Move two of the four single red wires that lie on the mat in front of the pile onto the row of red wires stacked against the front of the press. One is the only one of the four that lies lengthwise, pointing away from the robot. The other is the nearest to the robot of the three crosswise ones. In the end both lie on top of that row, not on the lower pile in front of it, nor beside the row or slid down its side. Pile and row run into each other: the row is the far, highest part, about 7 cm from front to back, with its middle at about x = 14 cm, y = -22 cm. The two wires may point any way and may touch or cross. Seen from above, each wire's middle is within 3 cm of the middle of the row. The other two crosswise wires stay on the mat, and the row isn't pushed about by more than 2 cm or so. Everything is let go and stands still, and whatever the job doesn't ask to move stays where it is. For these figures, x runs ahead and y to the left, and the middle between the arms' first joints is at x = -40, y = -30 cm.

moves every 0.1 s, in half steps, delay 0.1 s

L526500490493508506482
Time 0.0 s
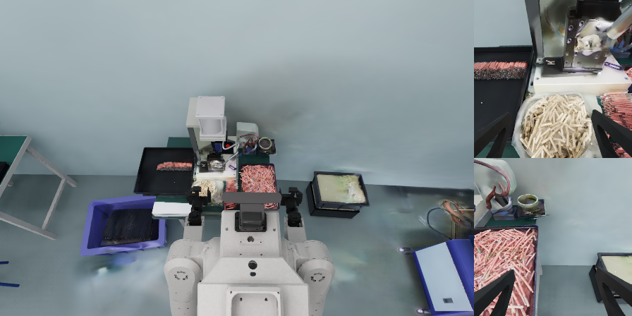C559 R573830398502535594600502497089e564821239 L447830400501536593600502498089e450821240

L554502477484516510482
L569502472478524513473
L563504471479524517484
L537504483488516511492
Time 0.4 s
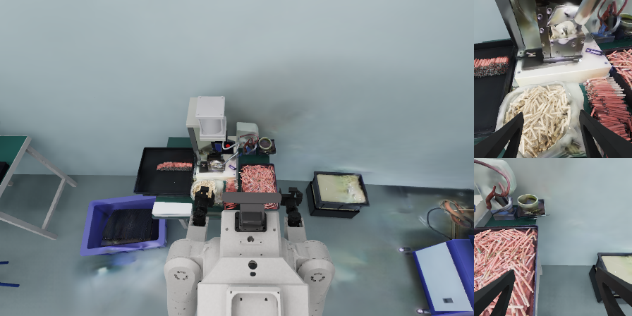C559 R573830398502535594600502497089e564821239 L459832395509548587598510484052e445820240

L538508485488518511490
L545516480484522518490
L559518478482528520486
L545518483482528520492
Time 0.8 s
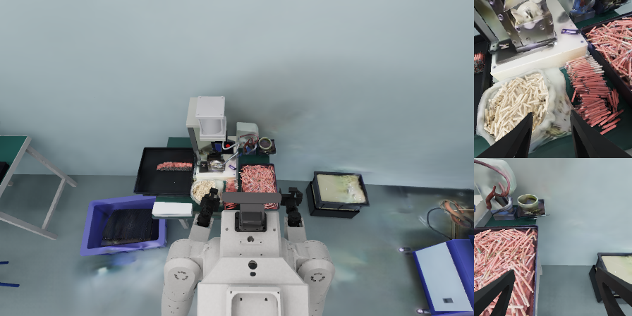C559 R573830398502535594600502497089e564821239 L470836390517559579593517467038e434820243

L534522488484528520491
L533524490484530520500
L529528491484530518495
L521530493484530518500e473506545
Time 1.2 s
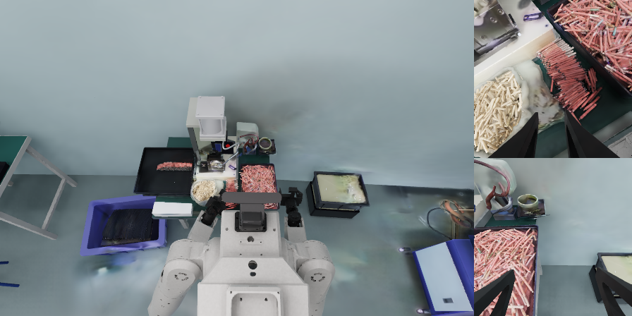C559 R573830398502535594600502497089e564821239 L479841386525570567581523446028e423820251

L514530497486530518500e519516529
L518532498483526514500
L529536491479530509500
L516528500484528512500
